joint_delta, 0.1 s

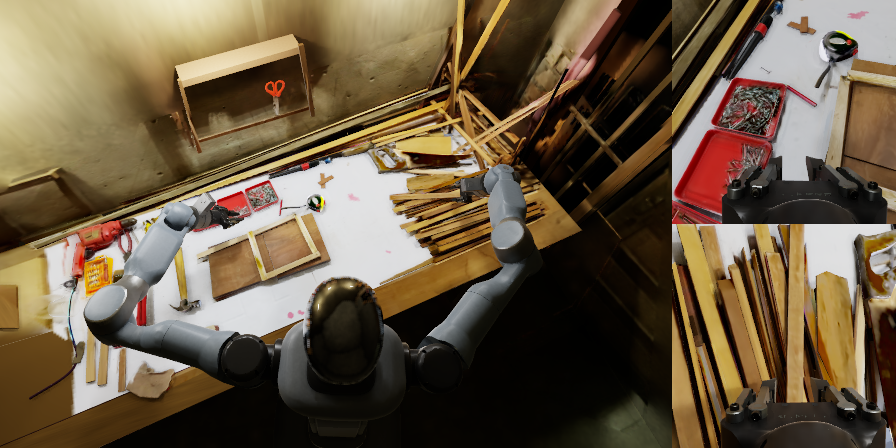R joints -142 -51 69 40 44 26 -43, 705 -419 79, 38 25 -89, 90 11 42, 37. L joints 153 13 -108 -83 -54 22 40, 561 394 103, 47 -39 -79, -73 -67 -10, 26. Camera -126 6 1345, 48 2 -88, 4 -100 0

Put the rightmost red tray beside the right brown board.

R500500500500500500500499 L474648541671549425611499
